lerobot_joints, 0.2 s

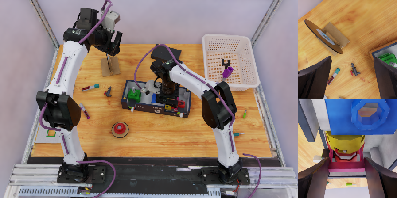R joints 36 124 104 -71 2 -46, 334 -100 80, 0 -3 -100, 99 -15 0, 58. L joints -9 111 119 -51 17 19, 492 188 282, 64 -40 -65, -56 -83 -5, 73. Camera -171 17 974, 50 1 -87, 1 -100 0
{"right_j1.pos": 36.0, "right_j2.pos": 123.7, "right_j3.pos": 104.1, "right_j4.pos": -71.1, "right_j5.pos": 1.7, "right_j6.pos": -45.6, "right_grip.pos": 68, "left_j1.pos": -9.2, "left_j2.pos": 111.0, "left_j3.pos": 118.8, "left_j4.pos": -50.6, "left_j5.pos": 17.1, "left_j6.pos": 18.8, "left_grip.pos": 86}

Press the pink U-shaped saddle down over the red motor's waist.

{"right_j1.pos": 35.9, "right_j2.pos": 123.7, "right_j3.pos": 103.2, "right_j4.pos": -69.9, "right_j5.pos": 1.4, "right_j6.pos": -45.5, "right_grip.pos": 20, "left_j1.pos": -9.2, "left_j2.pos": 111.0, "left_j3.pos": 118.9, "left_j4.pos": -50.6, "left_j5.pos": 17.1, "left_j6.pos": 18.8, "left_grip.pos": 87}
